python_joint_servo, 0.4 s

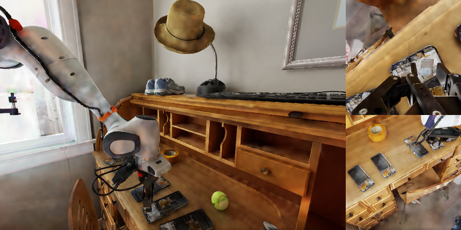R joints -18 37 -10 -111 14 148 13, 544 -289 201, 0 0 -100, 77 63 0, 30. Camera 232 -642 638, 78 60 -19, 61 -79 0
arm.servo_j([-0.311, 0.649, -0.174, -1.941, 0.240, 2.579, 0.227])
arm.gripper.move(0.030)

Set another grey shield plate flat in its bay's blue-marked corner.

arm.servo_j([-0.320, 0.682, -0.168, -1.901, 0.244, 2.575, 0.223])
